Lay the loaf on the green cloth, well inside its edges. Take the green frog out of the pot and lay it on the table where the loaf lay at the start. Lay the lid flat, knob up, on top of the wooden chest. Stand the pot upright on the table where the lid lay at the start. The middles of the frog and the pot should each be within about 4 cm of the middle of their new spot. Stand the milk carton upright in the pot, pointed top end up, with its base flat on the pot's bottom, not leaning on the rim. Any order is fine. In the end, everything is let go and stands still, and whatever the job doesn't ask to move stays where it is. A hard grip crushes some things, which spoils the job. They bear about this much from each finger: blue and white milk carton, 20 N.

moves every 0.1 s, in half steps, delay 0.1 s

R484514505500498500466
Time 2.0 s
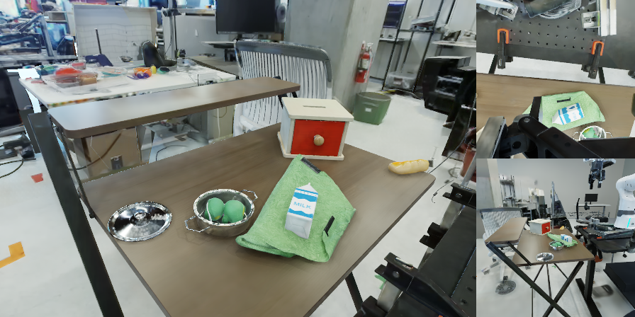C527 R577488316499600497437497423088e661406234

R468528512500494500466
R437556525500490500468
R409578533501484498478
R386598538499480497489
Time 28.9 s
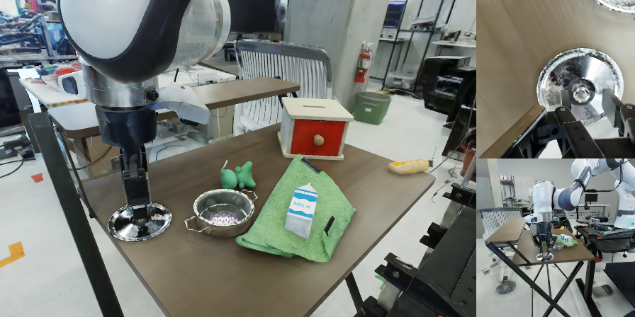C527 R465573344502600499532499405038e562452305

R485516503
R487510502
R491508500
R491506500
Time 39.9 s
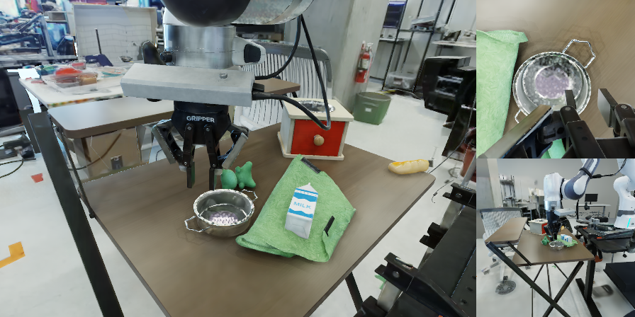C527 R489562345501600496401501514030e569428294

R491524525508512502500
R490512522506510501500
R490504518506508501500
R491504516506506501500
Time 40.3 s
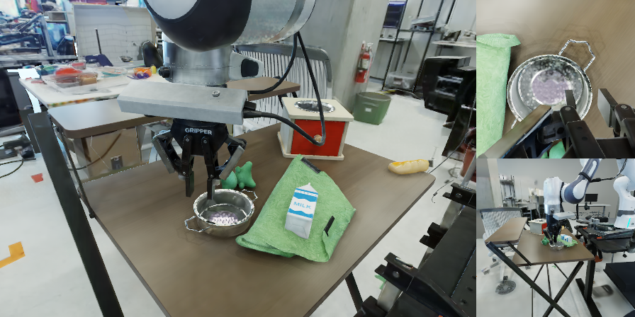C527 R488565346501600497401501517030e568431294

R494506515506506501500
R495508513506504501500
R495508509
R496506503
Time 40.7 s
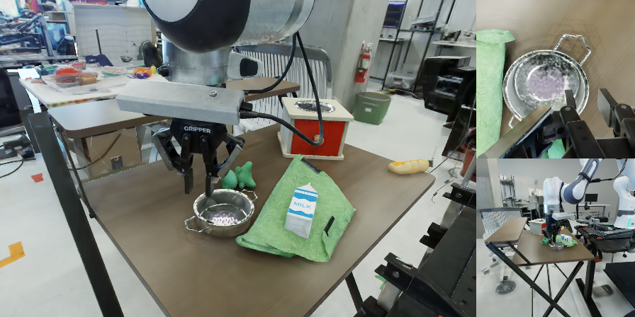C527 R488565348500600499402500519030e567431294

hold
hold
hold
R502496501
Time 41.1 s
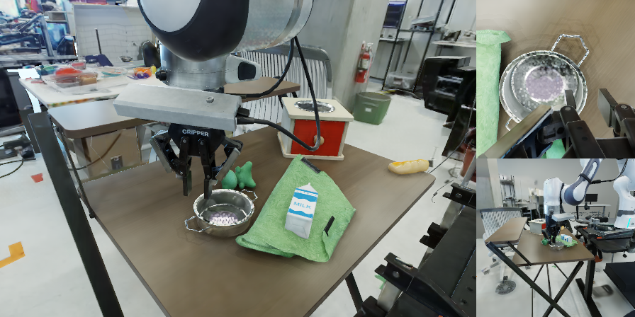C527 R487566348500600500402500519030e566432293

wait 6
R495514504
R491530509
R491540509
R492548507
R495544504
R496538503
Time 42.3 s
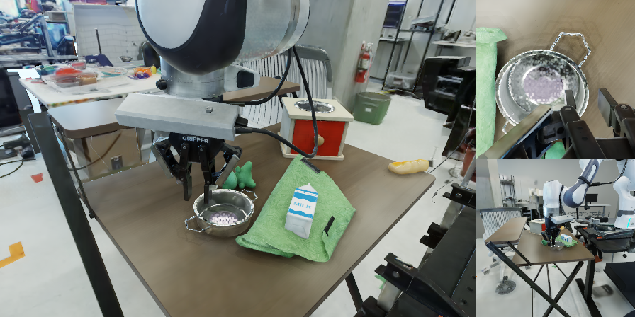C527 R487570348501600500402501519030e565435294

R495528502
R490520501
R494514499
R497510496
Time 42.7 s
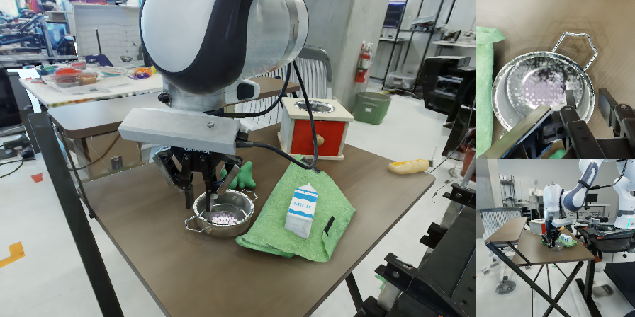C527 R488573348501600501402501519030e564436294

R497508496
R497508496
R499508497
R499508497
R499508497
R500508496
R500506496
R499504497
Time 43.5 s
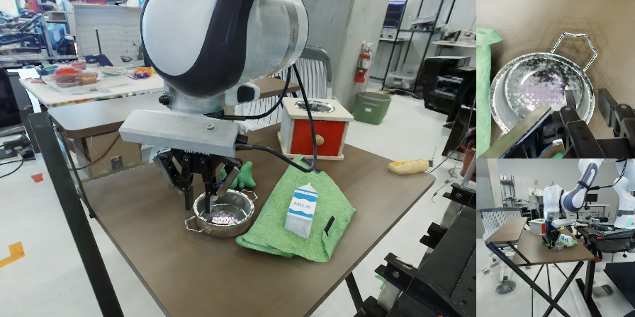C527 R488574348500600500402500520030e564437295

hold
hold
hold
hold
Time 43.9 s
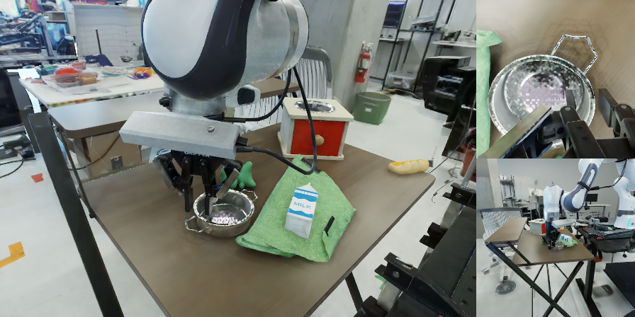C527 R487574348500600500402500519030e564437295

R500498500499500497470
R500498500499500497470
R500498500499500497473
R500498500499500497483
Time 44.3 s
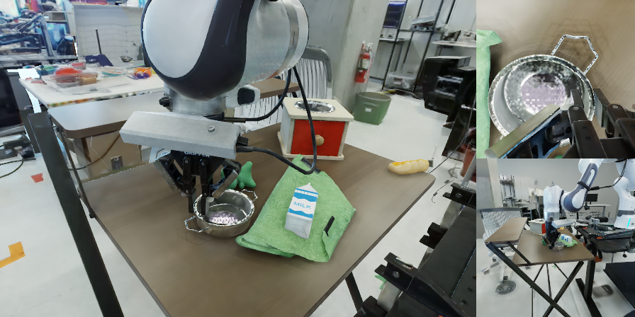C527 R487574348500600500402500519007e564437295

R500498500499500497493
hold
R509478496
R515458492
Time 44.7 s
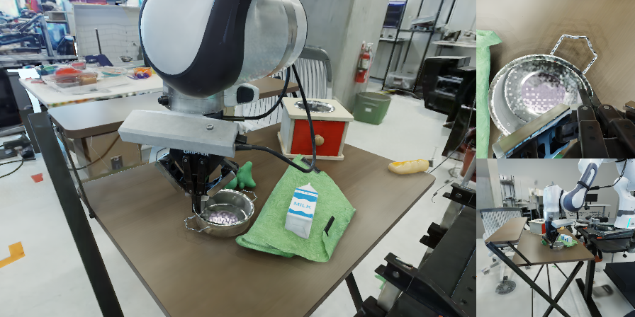C527 R487574348500600499402500519004e564437295

R507432492
R499410493
R458414493
R418428496
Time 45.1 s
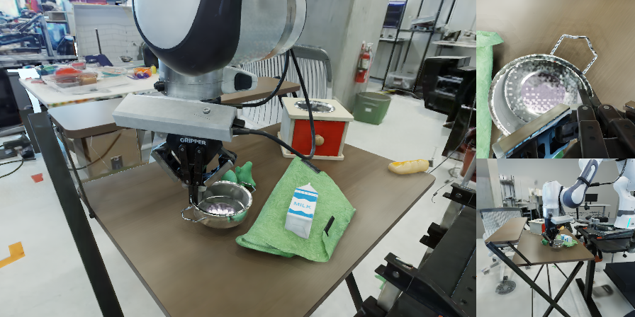C527 R485566347500600498402500519004e565435294

R378458495
R352484497
R349524505506504497497
R354552514506504497497
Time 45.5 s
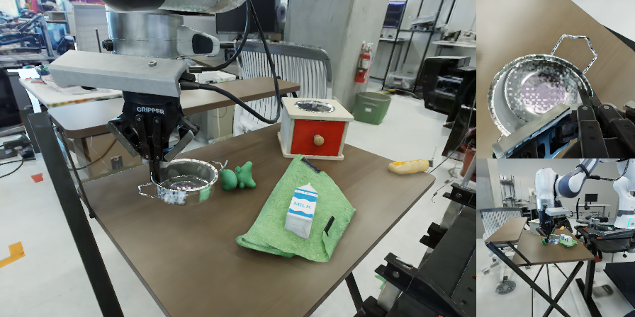C527 R467558344500600496401500517004e561442293

R391572520506504497497
R420576525507504499497
R445558525508506502497
R470544522506506501497
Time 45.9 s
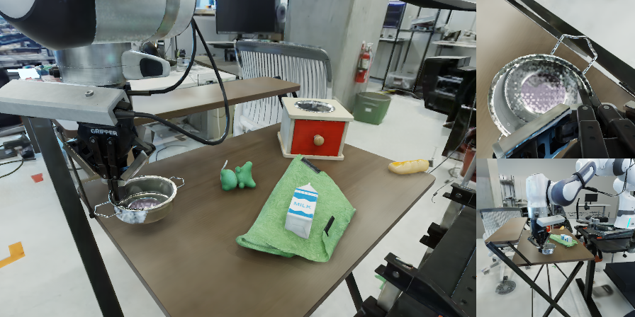C527 R455569344501600497401501516004e555459295

R486528517506506501497
R495518513504506500497
R494510511504506500497
R490506510504506500497
